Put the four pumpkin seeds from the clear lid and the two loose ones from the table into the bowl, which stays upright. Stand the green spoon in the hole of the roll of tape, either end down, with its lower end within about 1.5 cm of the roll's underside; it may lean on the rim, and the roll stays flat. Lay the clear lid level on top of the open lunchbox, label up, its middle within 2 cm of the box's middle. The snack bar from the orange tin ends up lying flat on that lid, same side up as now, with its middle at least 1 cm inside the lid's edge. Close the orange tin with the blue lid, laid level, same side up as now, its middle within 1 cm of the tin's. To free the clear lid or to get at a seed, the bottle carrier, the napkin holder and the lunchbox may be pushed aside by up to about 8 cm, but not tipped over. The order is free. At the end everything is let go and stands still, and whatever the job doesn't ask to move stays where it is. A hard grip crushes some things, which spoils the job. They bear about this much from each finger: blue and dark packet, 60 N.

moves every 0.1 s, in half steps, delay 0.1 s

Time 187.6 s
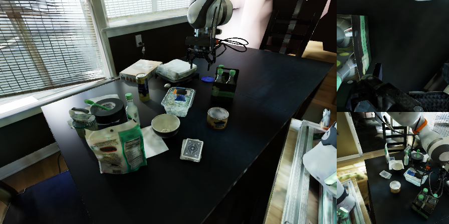C536 R536588463499600500407499536087e580465369

R535520597501514498500
R527520584501510498500
R530522587501510498500
R531522590499512497500
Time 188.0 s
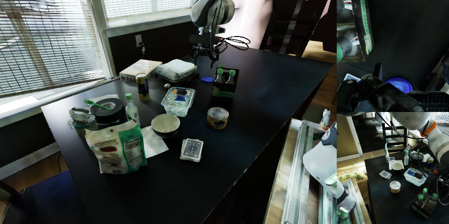C536 R542588473499600500409499542087e581469374

R537520596501514498500
R529520584501510498500
R532522588501510496500
R533522590501512496500
